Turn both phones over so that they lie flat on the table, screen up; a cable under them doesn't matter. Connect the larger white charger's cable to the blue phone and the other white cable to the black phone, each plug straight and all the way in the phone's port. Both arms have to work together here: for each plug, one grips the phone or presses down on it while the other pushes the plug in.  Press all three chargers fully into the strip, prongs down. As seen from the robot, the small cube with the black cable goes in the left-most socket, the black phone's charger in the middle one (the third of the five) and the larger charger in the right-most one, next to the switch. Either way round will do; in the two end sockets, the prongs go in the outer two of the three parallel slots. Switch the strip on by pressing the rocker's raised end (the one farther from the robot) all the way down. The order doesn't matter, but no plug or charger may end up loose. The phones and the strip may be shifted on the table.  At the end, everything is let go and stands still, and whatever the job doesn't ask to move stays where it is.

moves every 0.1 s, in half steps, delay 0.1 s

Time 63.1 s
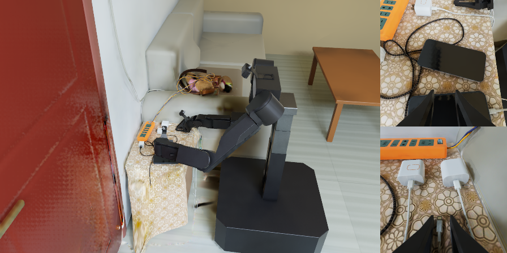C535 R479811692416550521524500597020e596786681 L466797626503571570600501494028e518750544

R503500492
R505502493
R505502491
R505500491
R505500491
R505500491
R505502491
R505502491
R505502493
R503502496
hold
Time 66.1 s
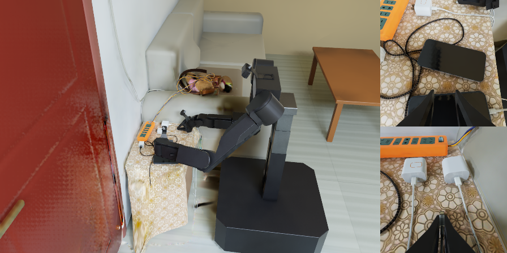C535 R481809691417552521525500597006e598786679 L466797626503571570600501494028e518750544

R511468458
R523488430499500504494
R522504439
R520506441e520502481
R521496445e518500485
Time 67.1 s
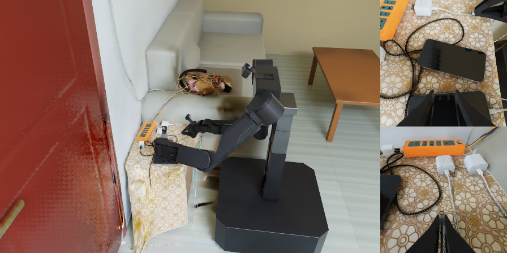C535 R489805670417550525528500596006e605787667 L466797626503571570600501494028e517750544

R519498449502498502494 L516512556500514500500
R521500459 L514508557500512498500
R523504445e511500490 L504494560502514500500
R522500437e505500491 L497496553500514502500
R517500445500496502494 L496498543498510500500
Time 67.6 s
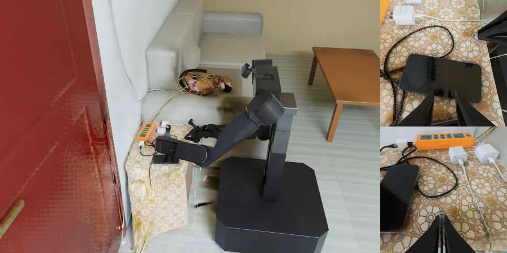C535 R493806659417549525530500596006e607787664 L472802637512570570599499483028e515750553

R523508446 L502504542498510502500
R526506434500502502494e506498481 L496514533498508502500
R520510441e496500501 L494508519
R517514443502494498494 L489506510
R519512457 L486508498
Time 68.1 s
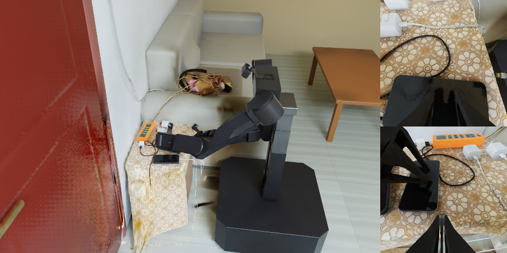C535 R498805646416547527531501595006e607787660 L475806647519570569597498476028e511746563

R522512453e497500496 L485514494
R519512457e491502507 L488504500
R494510473 L488502502
R485516494 L490508499
R482514498e463502525 L492510497
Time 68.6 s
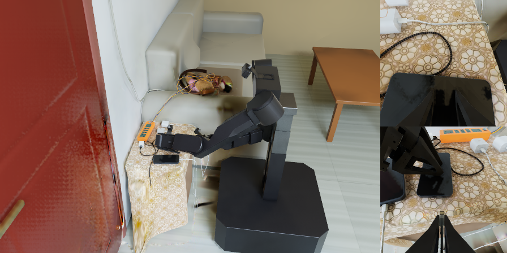C535 R501807638417549526531501595006e607787659 L474809647518569570597498476028e510745565

R480508499e460502530 L495514493
R477504495504494501494 L497516490
R484510500 L496518488
R486512498 L498520486
R488508498e469500524 L500520486494500501500
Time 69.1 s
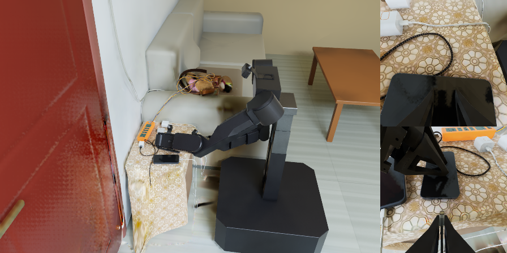C535 R497809637417549526531501595006e601787661 L473809648518568571597500476028e510744566

R488504500e465500529 L500520484494500501500
R486498500504494503494 L500520484492498499500
R493506507 L500520484492498499500
R499508504 L500520484494498499500
R499506504 L500520484
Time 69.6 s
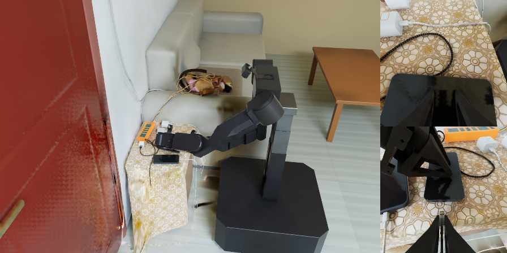C535 R496809636417549526531502595006e597787663 L473809648518569571597500475028e510744566

R497506504 L500520484494498499500
R499506504 L500520484494498499500
R497502506 L500520484494498499500
R497500504 L500520484494498499500
L500520484494498499500
